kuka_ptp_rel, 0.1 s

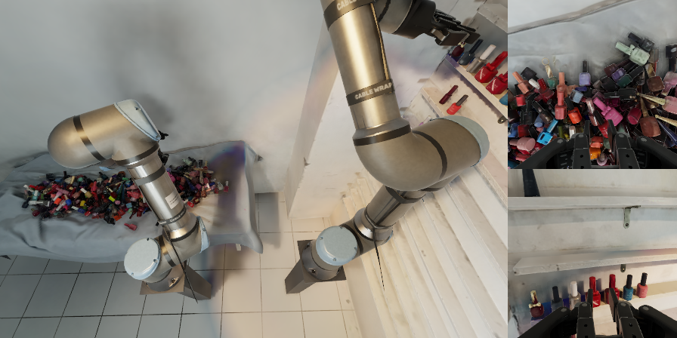R joints -70 -95 -46 -202 36 166, 326 -562 899, -25 -95 -18, -97 26 0, 24. L joints -64 -117 -116 -36 89 36, 543 428 176, 4 0 -100, -17 -99 -1, 26. Camera -188 -29 1145, 57 -4 -82, -6 -100 0

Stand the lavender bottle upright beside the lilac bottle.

R: GRIP(23.6)
L: PTP_REL {A1 -0.34, A2 -2.63, A3 2.61, A4 -0.23, A5 0.22, A6 -0.07}
